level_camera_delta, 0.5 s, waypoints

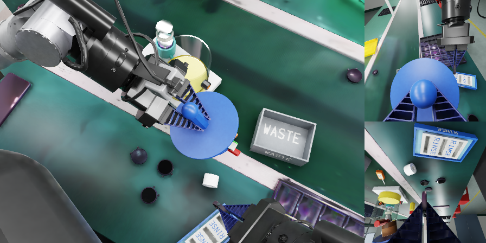R 86 701 45, -41 83 37, -66 1 -75, 8. L 36 567 188, 79 45 -41, -53 17 -83, 22. Camera 869, 0 95 32, 100 0 0

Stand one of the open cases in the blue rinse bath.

R454583428470519473492 L500500501500500500478
